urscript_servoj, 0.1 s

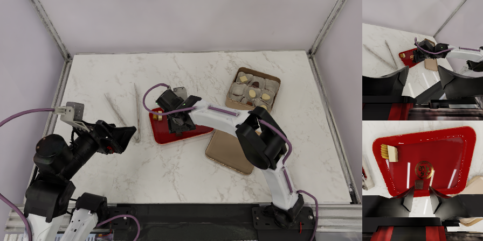R joints 49 122 93 -38 19 36, 327 35 43, 47 9 -88, 18 -98 0, 44. L joints -12 23 45 -30 18 -28, 183 194 312, 85 -51 -13, -38 -78 50, 87. Camera -169 7 955, 50 3 -86, 0 -100 -3
servoj([0.8586, 2.1306, 1.6179, -0.6677, 0.3253, 0.6320]) # right
rq_move(127) # right
servoj([-0.2138, 0.4017, 0.7843, -0.5207, 0.3119, -0.4800]) # left
rq_move(0) # left

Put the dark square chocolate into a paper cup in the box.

servoj([0.8802, 2.1345, 1.6342, -0.6500, 0.3572, 0.6610]) # right
rq_move(128) # right
